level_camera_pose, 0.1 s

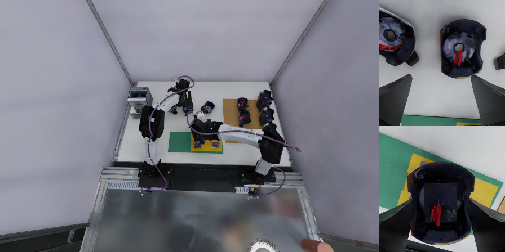R 50 860 402, -14 81 57, 94 -6 32, 75. L -78 872 631, -1 86 51, 100 -4 8, 86. Camera 966, -3 88 47, 100 3 0
R513715351486581557594494532075 L481718408499586551600496508086

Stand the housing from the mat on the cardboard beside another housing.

R532713354487578561597498523065 L489720414498583556599496510087
